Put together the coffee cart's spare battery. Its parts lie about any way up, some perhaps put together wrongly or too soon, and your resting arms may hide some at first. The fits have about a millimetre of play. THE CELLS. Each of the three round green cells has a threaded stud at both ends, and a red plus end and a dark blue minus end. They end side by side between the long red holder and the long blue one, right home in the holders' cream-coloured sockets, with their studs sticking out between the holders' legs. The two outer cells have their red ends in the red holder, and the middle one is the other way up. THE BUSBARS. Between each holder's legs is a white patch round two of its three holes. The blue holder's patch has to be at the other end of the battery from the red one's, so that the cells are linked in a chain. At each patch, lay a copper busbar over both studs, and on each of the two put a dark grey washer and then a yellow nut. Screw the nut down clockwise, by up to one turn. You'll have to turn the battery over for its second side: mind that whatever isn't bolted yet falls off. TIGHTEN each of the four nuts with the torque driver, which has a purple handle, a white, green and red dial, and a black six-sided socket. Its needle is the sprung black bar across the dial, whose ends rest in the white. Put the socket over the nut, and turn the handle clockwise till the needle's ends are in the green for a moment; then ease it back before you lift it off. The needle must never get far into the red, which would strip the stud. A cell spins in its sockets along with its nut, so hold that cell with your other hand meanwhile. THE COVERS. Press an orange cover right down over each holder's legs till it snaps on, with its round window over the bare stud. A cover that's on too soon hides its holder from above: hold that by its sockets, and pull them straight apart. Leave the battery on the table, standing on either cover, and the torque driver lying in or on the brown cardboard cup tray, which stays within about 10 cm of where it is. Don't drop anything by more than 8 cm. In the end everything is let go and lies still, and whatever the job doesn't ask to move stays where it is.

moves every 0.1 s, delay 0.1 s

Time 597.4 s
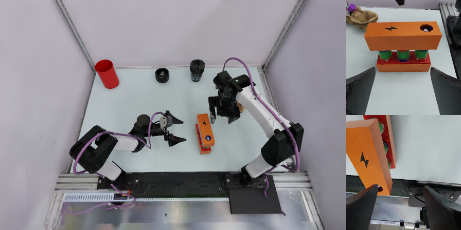C560 R553696357495599511600504503074 L512705349599506513513502401087

R547496509513510501500
R525501508508505500500
R511501508506502500500
R502499508505499500500
R500499507505499500500
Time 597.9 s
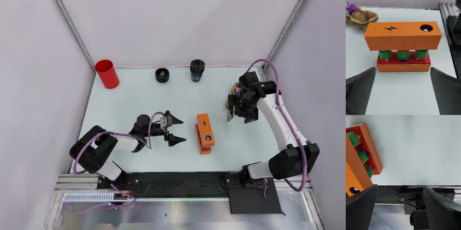C560 R571693357496597524599507490074 L512705349599506513513502401087

R500499506504500500500
R500499506504500500500
R500500505504500500500
R501500503503500500500
R501499502
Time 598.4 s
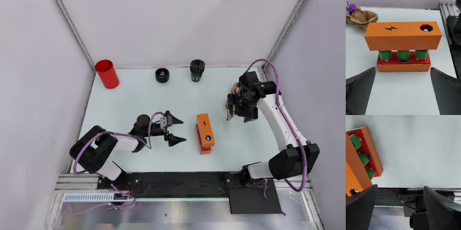C560 R571693358495596526599507491074 L512705349599506513513502401087

R501499501
hold
hold
hold
hold
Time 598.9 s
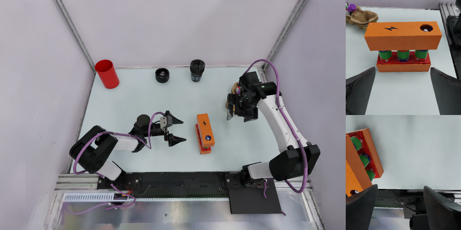C560 R571693359495596528599508492074 L512705349599506513513502401087

hold
hold
hold
hold
hold
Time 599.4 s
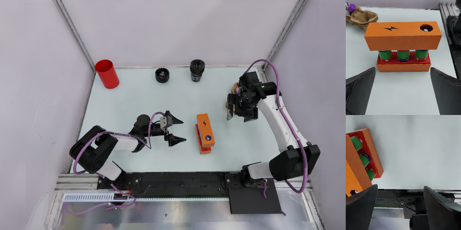C560 R571693359495596528599507492074 L512705349599506513513502401087

hold
hold
hold
hold
hold
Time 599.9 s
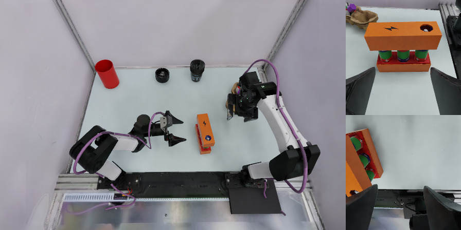C560 R571693359495596528599507492074 L512705349599506513513502401087

done
